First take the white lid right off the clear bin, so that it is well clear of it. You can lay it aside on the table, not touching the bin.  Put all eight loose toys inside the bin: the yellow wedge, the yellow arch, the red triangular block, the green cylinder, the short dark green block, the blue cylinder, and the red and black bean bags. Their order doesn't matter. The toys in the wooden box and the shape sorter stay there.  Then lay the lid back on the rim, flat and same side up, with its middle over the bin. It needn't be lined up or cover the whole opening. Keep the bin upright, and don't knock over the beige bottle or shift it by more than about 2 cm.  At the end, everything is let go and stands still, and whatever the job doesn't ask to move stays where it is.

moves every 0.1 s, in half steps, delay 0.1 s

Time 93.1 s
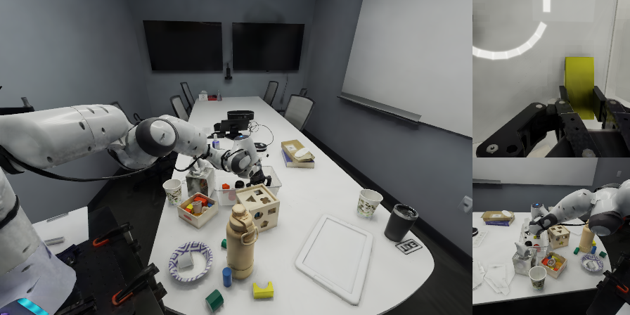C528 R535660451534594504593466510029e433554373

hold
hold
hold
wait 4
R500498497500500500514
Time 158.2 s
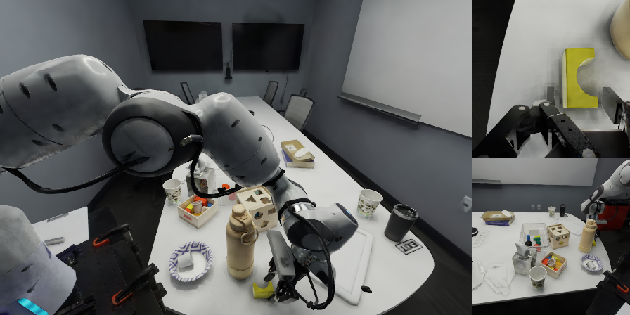C528 R522662334450586495492501600055e466524325

hold
hold
R497500500501500501460
R497500500501500501460
R497500500501500501460
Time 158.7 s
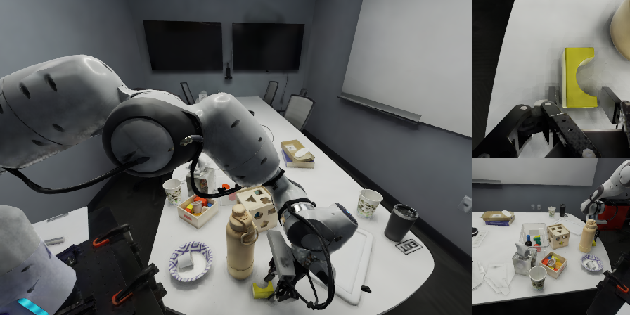C528 R522662334450586495492501600047e466525325

R499500499501500501460
R499478499500502500468
R499456499500502500468
R499430499501502499468
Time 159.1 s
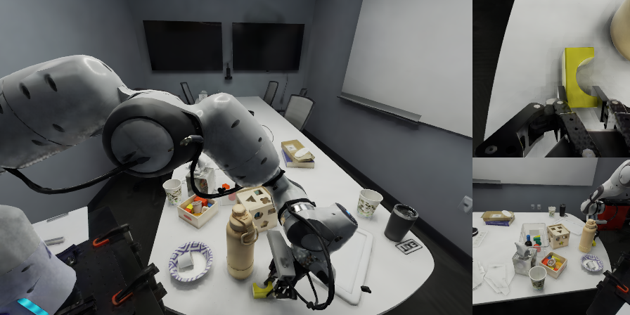C528 R523662334450586495491501600032e466524325

R496406498500504497490
R490394498
R484390498
R479406495499504501490
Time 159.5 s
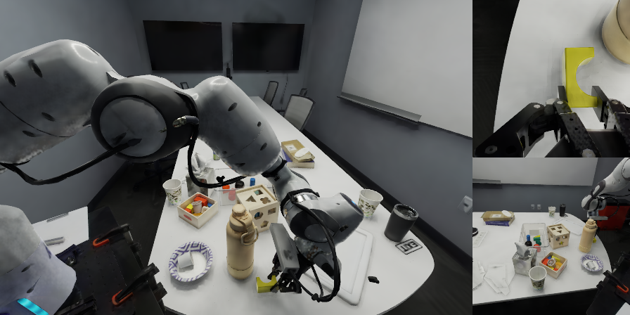C528 R525651335452588496492500600032e465517325

R476424495
R473448495497504503490
R475466494496504504490
R476478495496504504490
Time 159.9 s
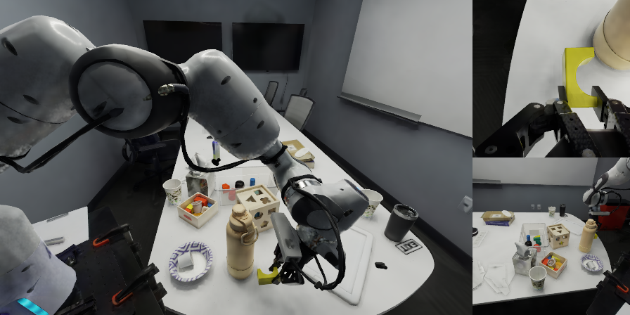C528 R525644335453588497493500600032e463510324

R480482494497504503490
R483482497
R486480497
R489480497
